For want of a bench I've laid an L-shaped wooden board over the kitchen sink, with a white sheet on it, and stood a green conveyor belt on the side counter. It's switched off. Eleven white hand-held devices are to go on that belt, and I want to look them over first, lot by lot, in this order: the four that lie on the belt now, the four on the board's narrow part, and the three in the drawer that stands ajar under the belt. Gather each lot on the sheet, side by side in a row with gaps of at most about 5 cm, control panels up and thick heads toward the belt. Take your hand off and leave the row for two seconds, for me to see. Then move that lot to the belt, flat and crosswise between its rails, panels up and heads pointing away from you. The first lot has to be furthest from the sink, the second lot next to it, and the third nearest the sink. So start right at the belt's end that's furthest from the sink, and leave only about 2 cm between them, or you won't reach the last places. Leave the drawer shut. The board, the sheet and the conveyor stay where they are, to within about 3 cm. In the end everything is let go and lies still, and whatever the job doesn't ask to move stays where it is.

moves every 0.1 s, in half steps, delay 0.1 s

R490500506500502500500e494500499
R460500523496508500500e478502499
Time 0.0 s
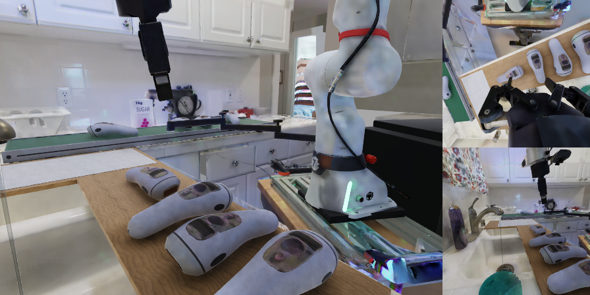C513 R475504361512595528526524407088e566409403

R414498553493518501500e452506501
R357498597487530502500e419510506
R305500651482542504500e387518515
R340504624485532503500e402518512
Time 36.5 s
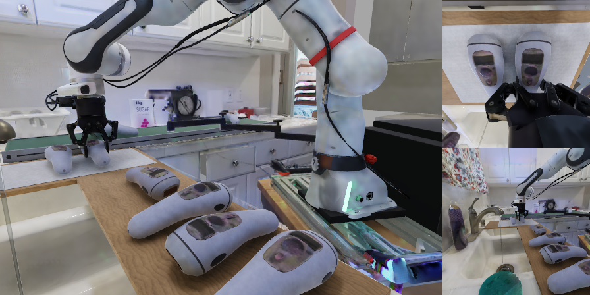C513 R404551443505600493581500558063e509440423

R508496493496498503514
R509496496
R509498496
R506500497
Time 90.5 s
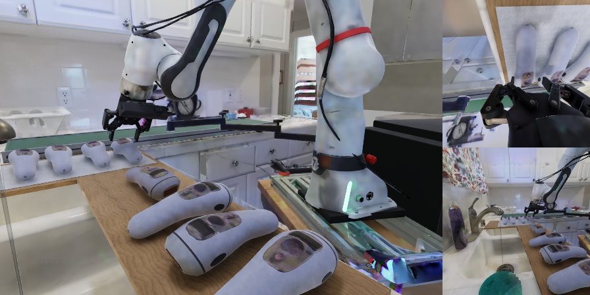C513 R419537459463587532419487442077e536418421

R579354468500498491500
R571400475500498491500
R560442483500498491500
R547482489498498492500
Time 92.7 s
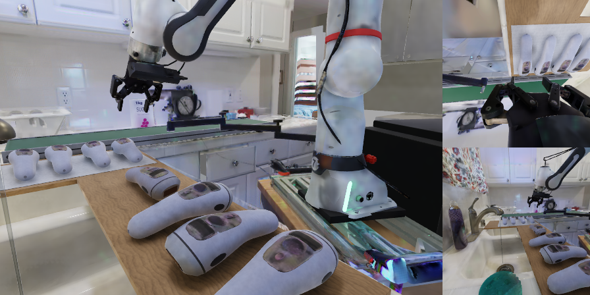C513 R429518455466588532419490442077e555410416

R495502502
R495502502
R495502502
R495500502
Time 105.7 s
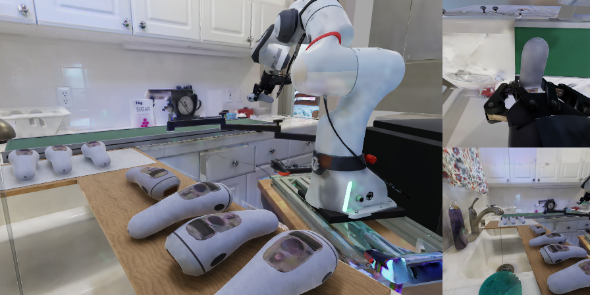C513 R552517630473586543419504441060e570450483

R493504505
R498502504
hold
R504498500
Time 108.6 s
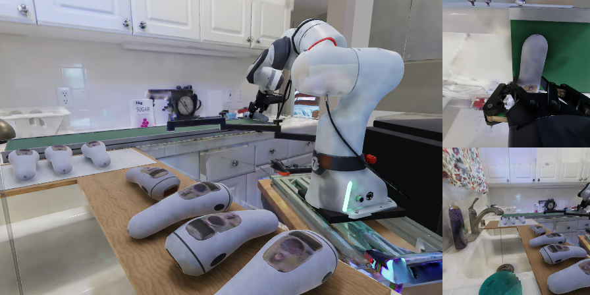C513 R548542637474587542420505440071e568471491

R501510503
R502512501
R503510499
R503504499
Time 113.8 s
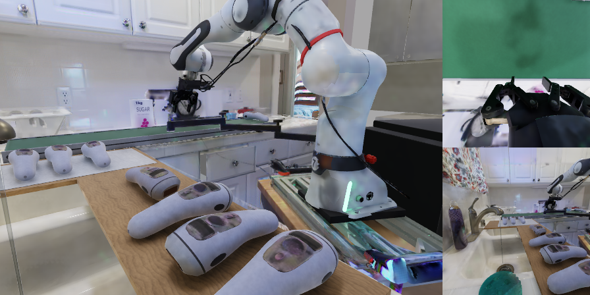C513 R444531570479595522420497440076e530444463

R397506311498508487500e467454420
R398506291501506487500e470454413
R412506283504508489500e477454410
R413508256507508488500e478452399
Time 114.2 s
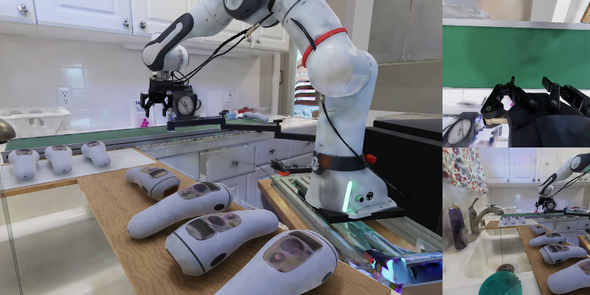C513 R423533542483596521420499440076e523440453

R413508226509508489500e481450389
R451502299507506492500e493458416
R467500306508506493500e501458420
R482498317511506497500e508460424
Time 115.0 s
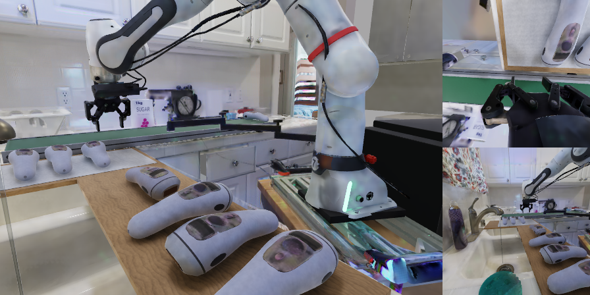C513 R399537470489596527420507441076e517433427

R517494349512504502500e524466440
R523494385510504503500e525470454
R526492420510504503500e524474465
R526492453508504502500e521478478
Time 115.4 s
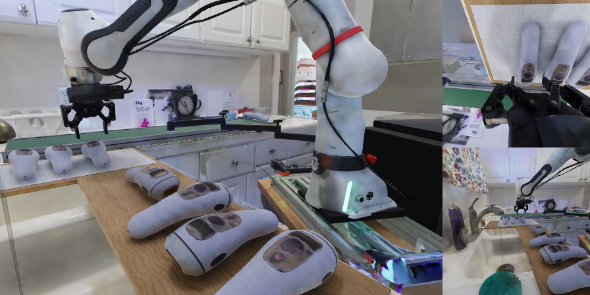C513 R399537447487595530420508441076e517430419

R522490480506504501500e518482487
R520490497506504501500
R518490505506504501500
R518492505506504501500
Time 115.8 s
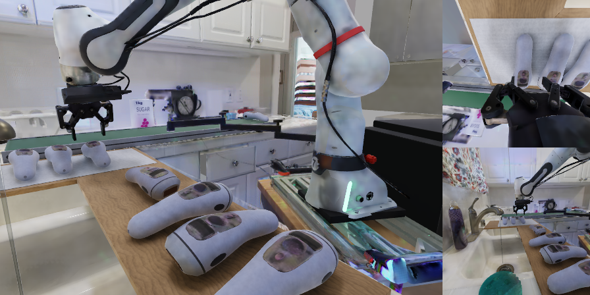C513 R400537445487594530419508441076e518429417

R517492502506502501500
R516492500506502501500
R514492499
R511494497
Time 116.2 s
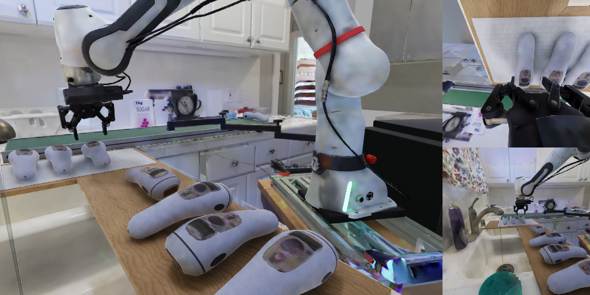C513 R401537445488594532419509442076e519429417

R505496498
hold
hold
R496502503
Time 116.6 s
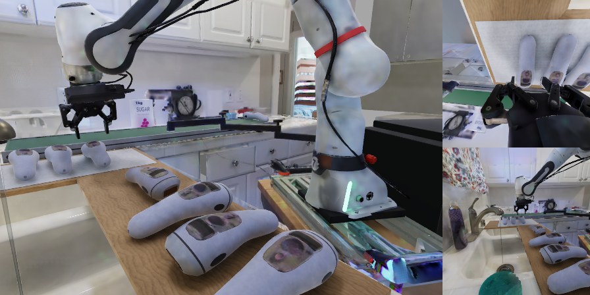C513 R402536445487594533419509443076e520428416

R495502502
R496502500
R494502499
R494502499
R496502500
R494502499
R495518502
R497534505
R495548509500496500500
R496558511
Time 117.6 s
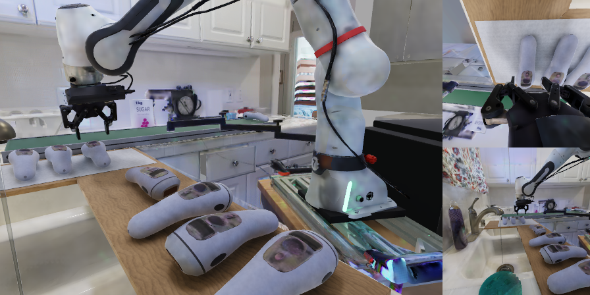C513 R402538445487594533419510442076e519428417

R495562513
R494562515
R491562516
R491562516
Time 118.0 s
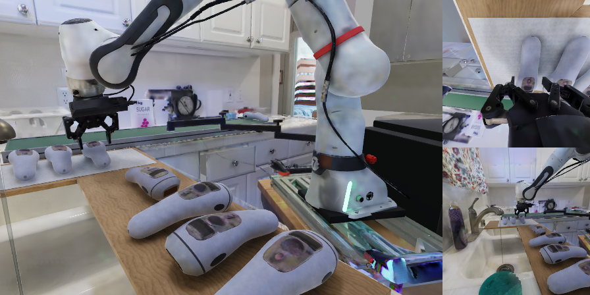C513 R403546447488594533420510441076e517431417

R491552516
R491542513
R490526510
R491514509
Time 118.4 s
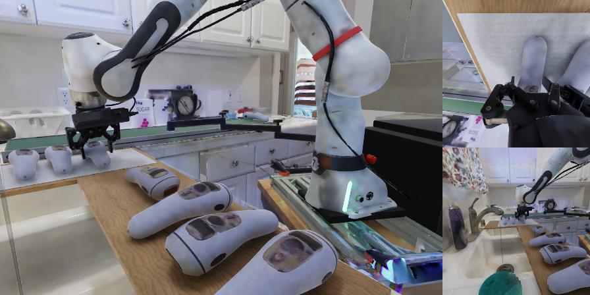C513 R403552448488594533420510441076e514433418

R492506507
R494502506
R497502505499502502460
R497502505499502502460
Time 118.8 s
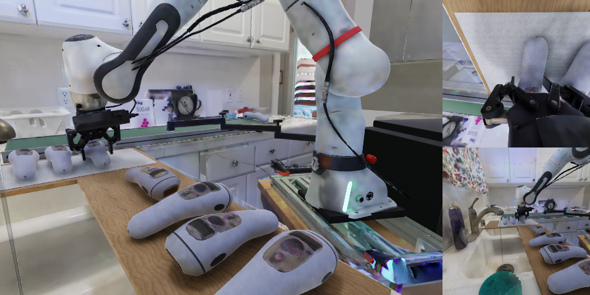C513 R403553448488594533420510441072e514434418

R497502505499502502460
R497502505499502502460
R497504505499502502460
R497504505499500502460
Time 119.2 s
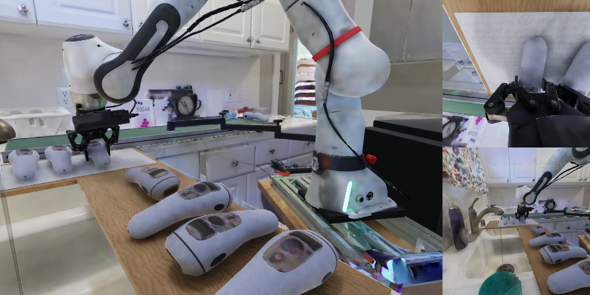C513 R403553448487594533420510441060e514434418

R497504505499500502460
R496504503
hold
hold
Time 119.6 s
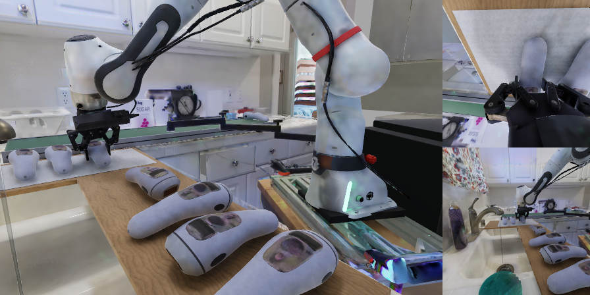C513 R402553449487594533419509442060e514434418

hold
R497490496
R497478494
R502440488
R506404481
R513370477
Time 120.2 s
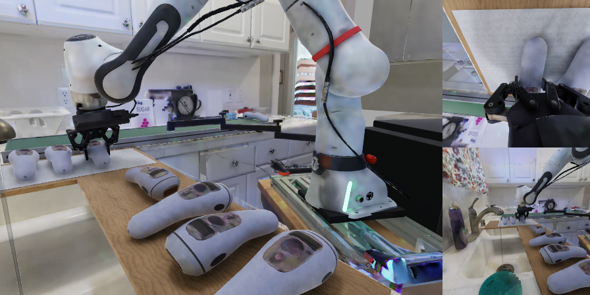C513 R402552448486594533419509441060e515433418

R522348476
R527376480
R527416485498500495490
R527456488497498494490
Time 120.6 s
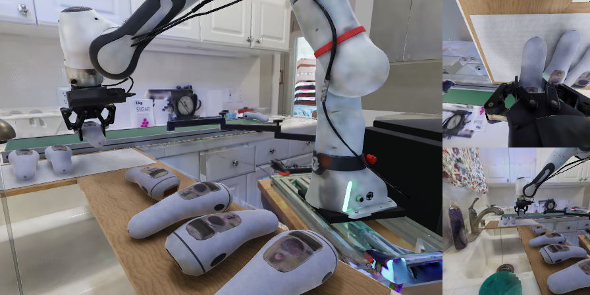C513 R401534446484593534419507442060e520428417

R525482491495498493490
R525490491495498493490
R521486491495498493490
R517482494498500495490
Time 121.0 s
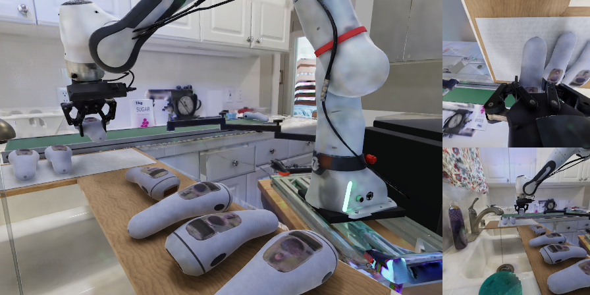C513 R402534446485593533419508442060e522426417

R512482495
R507486495
R506494494
R503500495
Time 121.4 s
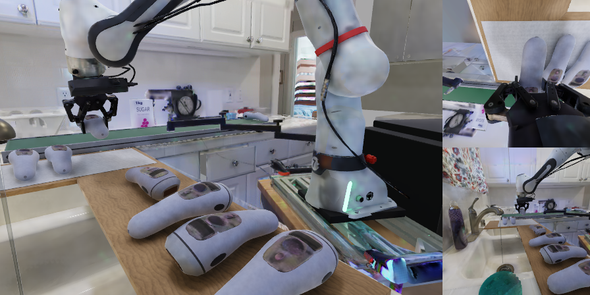C513 R404531445487594533419509442060e523425417

R501504498
R497504501
R496502503
R495502504
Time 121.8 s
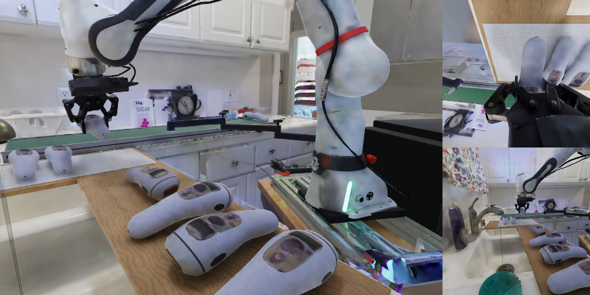C513 R405531445487594533420509441060e524425416

R495502504
R496502503
R496502503
R496502500
R496502500
R495500509e496502503
R494500531498500499490e494504511
R495498568e492508523
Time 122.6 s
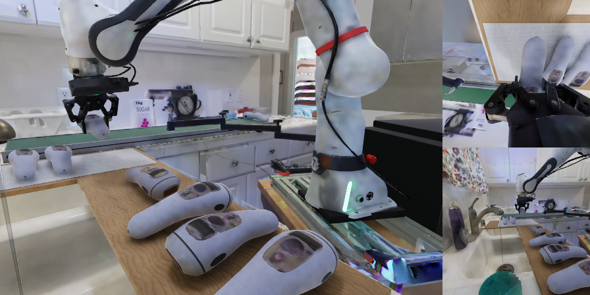C513 R405531445487594533419510442060e524425417

R496496612496500498490e489512537
R498492657495500497490e486518554
R503492698493500496490e482524570
R513492733493500496490e483530584
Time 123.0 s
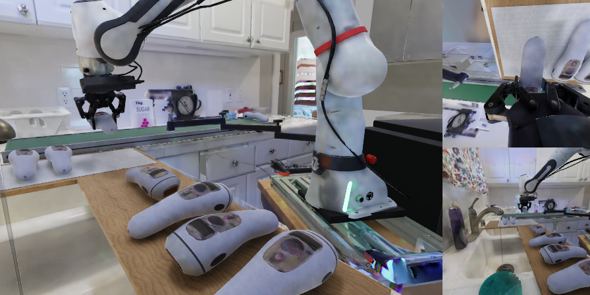C513 R407530460489594532418510443060e524425421

R528492760493498496490e484536596
R549492780493498496490e489540606
R534498699495498497490e491534579
R552496709495498497490e497538585
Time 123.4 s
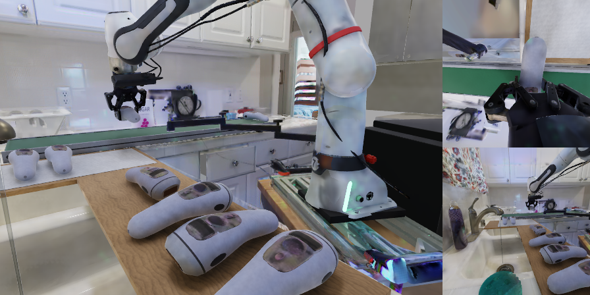C513 R414528499492595530418510444060e524428433

R575494724492496498490e506540592
R613490763491494500490e520544609
R590492709495496502490e517538589
R620490726e528540595
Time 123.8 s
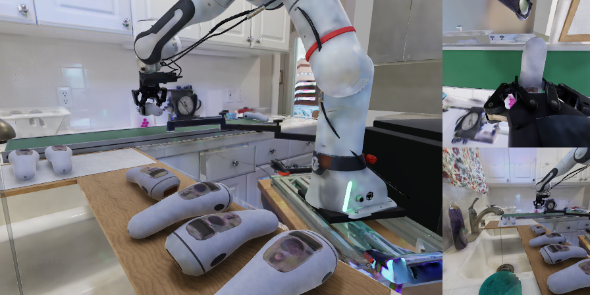C513 R431525538493596527417510444060e527432447

R642490727496496503490e537544598
R678488744496494503490e551548606
R638492688498494504490e540542584
R663490693500494504490e551544585
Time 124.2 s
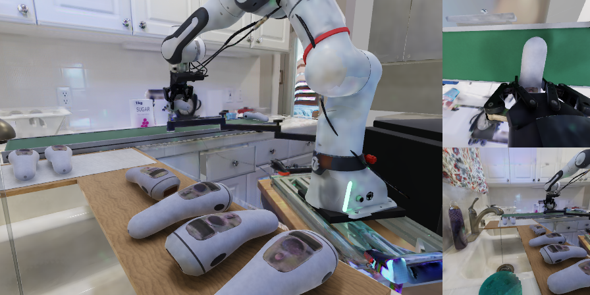C513 R453523566492596527417509444060e533435458

R678490683502494505490e559546583
R709486688502492505490e572548585
R662490642502494505490e556542568
R675490635502494505490e563542564
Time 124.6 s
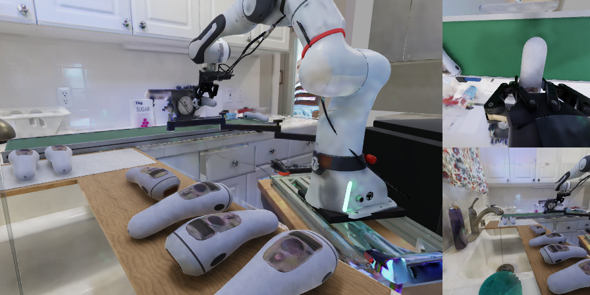C513 R487521596491596528418509444060e543440469

R673492621504494505490e564542558
R684490617506492506490e569544556
R691490610507494504490e571542553
R674492594507494504490e568540547
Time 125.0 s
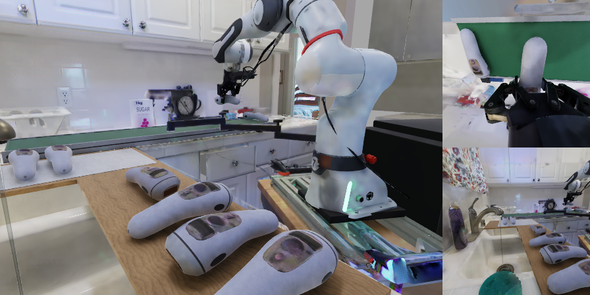C513 R515519612489595530419509443059e553443476

R634494572505496503490e555536537
R580496549504494505490e535530528
R529500530502494505490e519526520
R499502518500494504490
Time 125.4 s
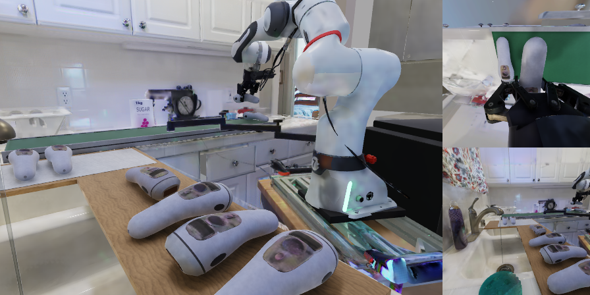C513 R535518619489594533419511443059e560446479

R489502512
R491502511
R496502511
R500502512
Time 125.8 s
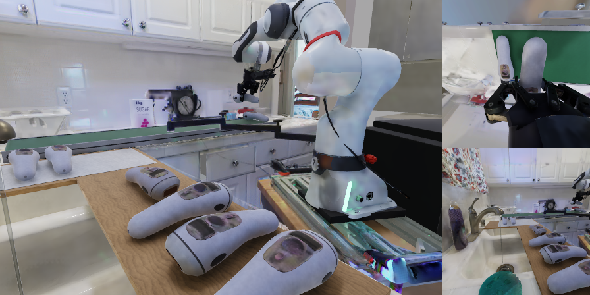C513 R533518620488594532419510442059e560447480

R501504510
R502502508
R503502506
hold
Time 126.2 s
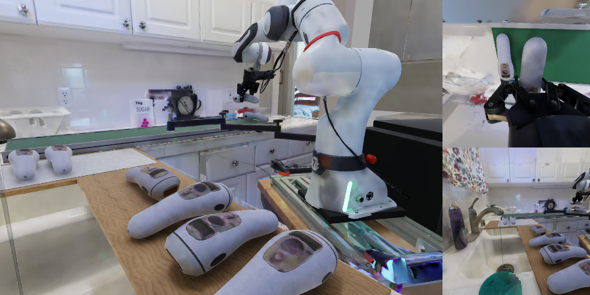C513 R533518621487594532420510441059e560448481

hold
hold
R497498496
R497500496
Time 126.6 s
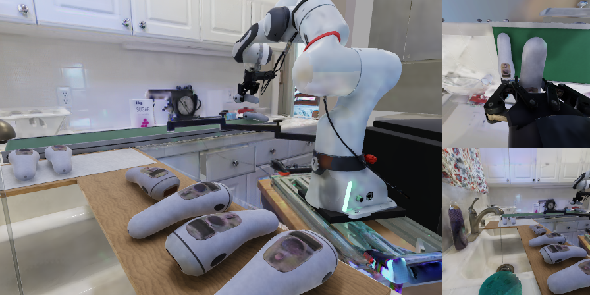C513 R533518621487594532420509441059e561449482

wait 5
R498530499
R496560503
R495574504
R492590514
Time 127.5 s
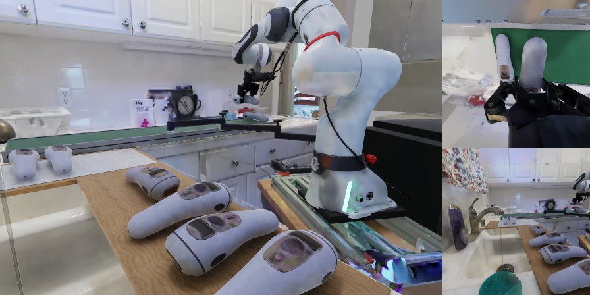C513 R533523620487594530420508440059e560450482

R489596519
R488586521506502501490
R487572523506502501490
R487560523506500501490
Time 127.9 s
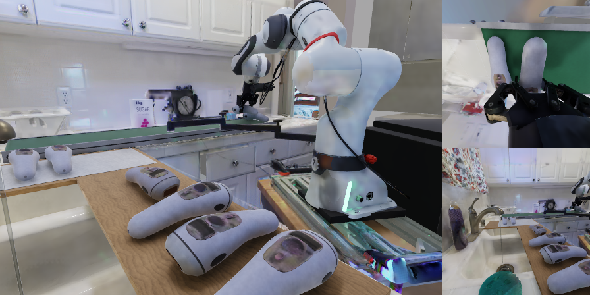C513 R533535621487595530420508441059e560455485

R488542521506500501490
R490528522506500501490
R491514520506500501490
R493504521506500501490
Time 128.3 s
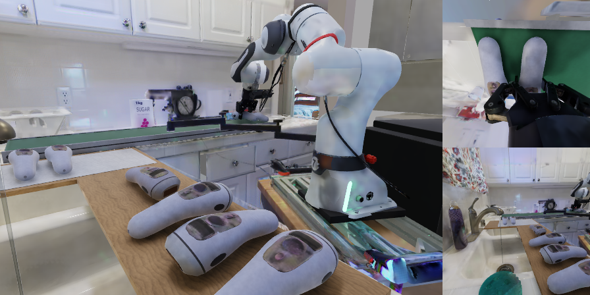C513 R532543622487595529420508441059e559458486

R492500518508500502490
R492498518506500501490
R493500517506500501517
R494500515506500501517
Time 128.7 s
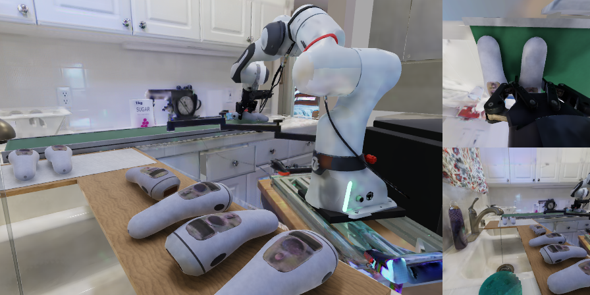C513 R532543622487595530420508441059e559459487

R495502513506500501517
R498504508503500499510
R499510502
R500510500
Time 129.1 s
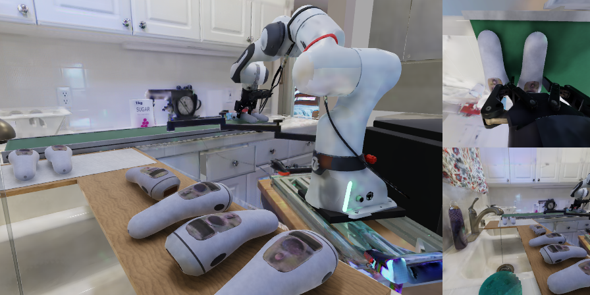C513 R531542624487594533420509441077e559460487

R503508499
R503504499
hold
R503498499
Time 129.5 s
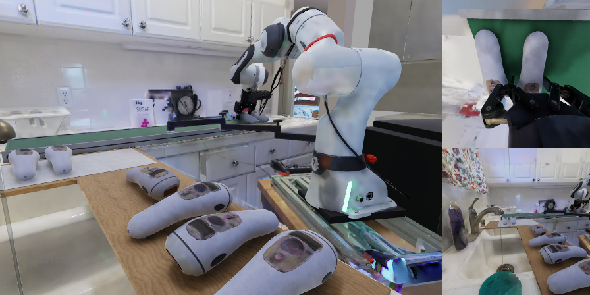C513 R530543624487594532420509441076e559461487

R504498497
R504498497
R504486493
R505472491
R505438482
R507406472
R508380461
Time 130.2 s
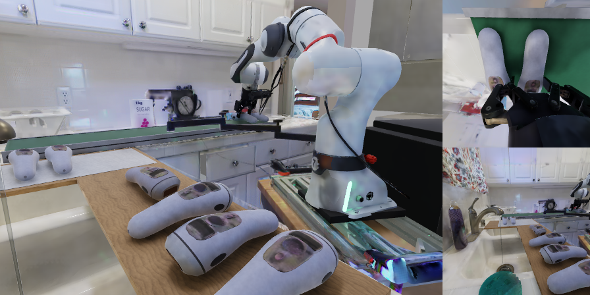C513 R531540625487593534420510441076e559459486

R510370448
R511406447494500499500
R511448451492502498500
R510486457492502498500
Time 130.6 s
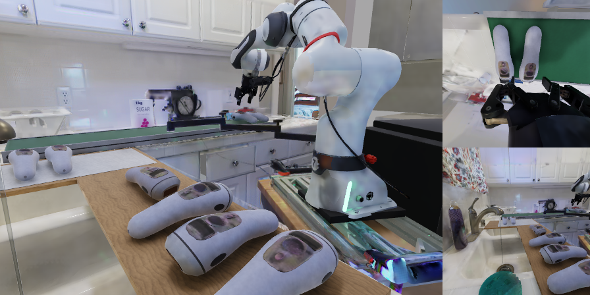C513 R531522624486592536420511441076e560452483

R509508464492502498500
R507510467492502498500
R505504471494502499500
R505498475
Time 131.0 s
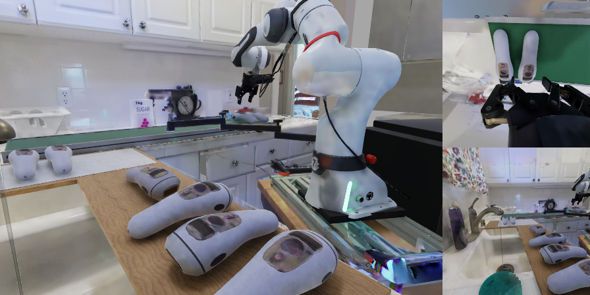C513 R532522622487593534420510441076e560449482

R503496481
R503498486
R502502492
R499504497
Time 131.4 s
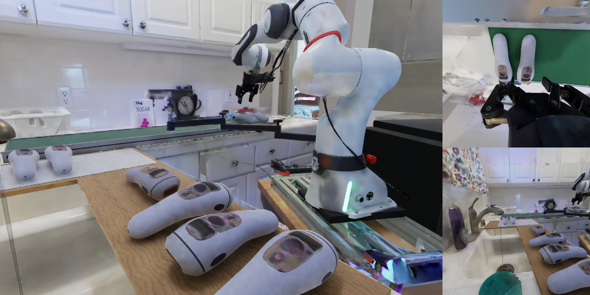C513 R532521619487593533420510441076e560447480

R499504502
R500504504
R500502504
R502502505
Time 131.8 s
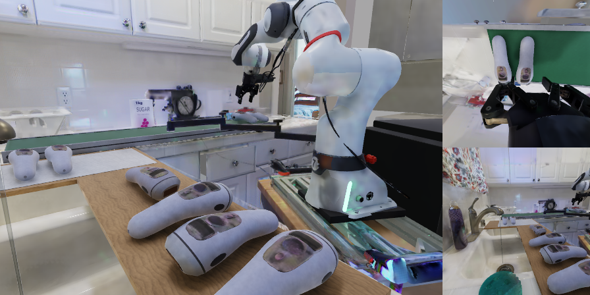C513 R532521619487594532420509441076e560446480

R500502504
R499502506
R499500506
R499500506
R499500506
R487502502e496506503
R457504495e486506501
R411506479497500501500e471502495
R354510458495500504500e449500488
R301514434494500506500e432496478
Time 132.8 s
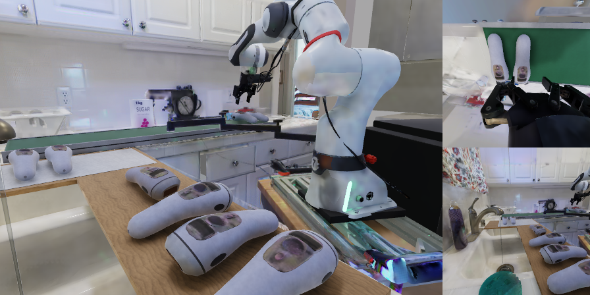C513 R523522616487594532419509441076e556446479

R260518404493500505500e417492468
R232522373491500504500e408486456
R309518399495500502500e435486464
R302518375494502503500e434482454
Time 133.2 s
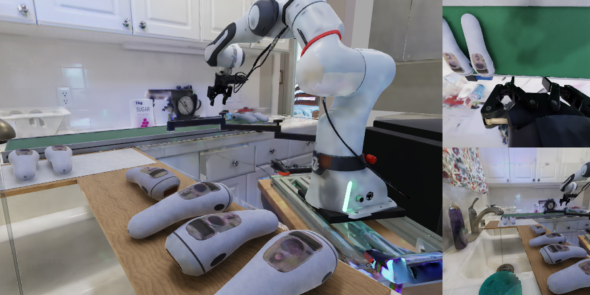C513 R489524604485595528420505441076e545446475

R291516344494502503500e432476442
R253518293491504504500e420470422
R311510330494502503500e441470433
R301510297495500504500e439466421
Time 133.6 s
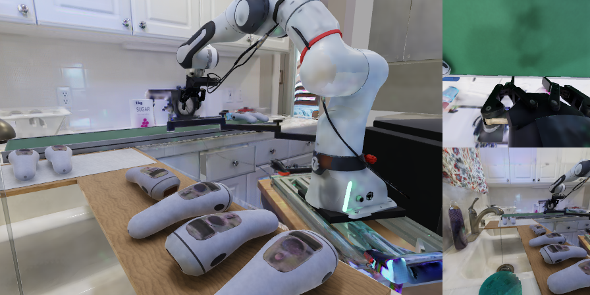C513 R448528577483596524419501441076e532446466

R306510268495502504500e442464411
R368506325e463466430
R351508281496502503500e460466416
R348510245495502504500e459466404
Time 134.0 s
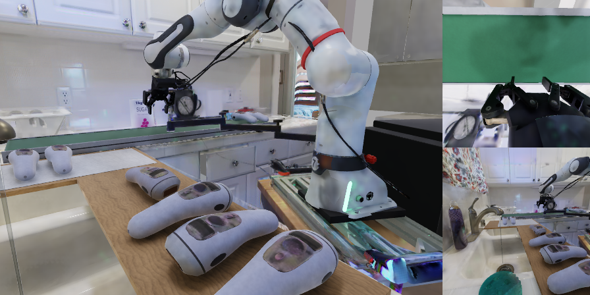C513 R423530549483596521419499441076e522444456

R393506304e474468426
R387510262e475466413
R396510237497500505500e480466404
R433506303e490468426
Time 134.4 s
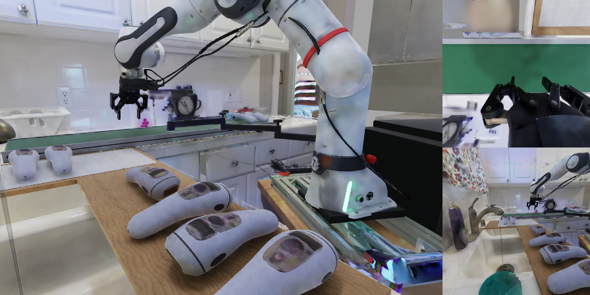C513 R402533514483597519419497442076e515442444

R434508272497500505500e493468418
R445508260497500505500e497468414
R452508238497502505500e500468409
R463508228496500507500e504468406
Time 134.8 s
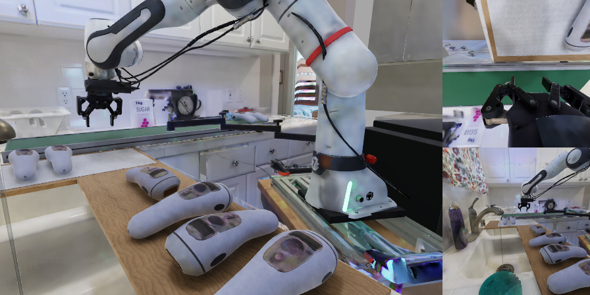C513 R389535478482597518419496442076e511440431

R479506249496500507500e509468414
R497504295496500507500e515470431
R508502354499500506500e518472451
R513498414e518476471
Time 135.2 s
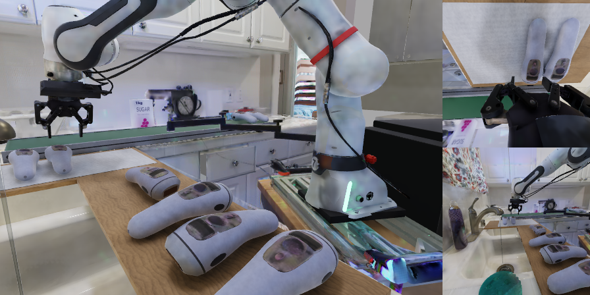C513 R383537439481597517419494442076e510439418

R514496462e517480489
R514494492
R511494504
R510494503
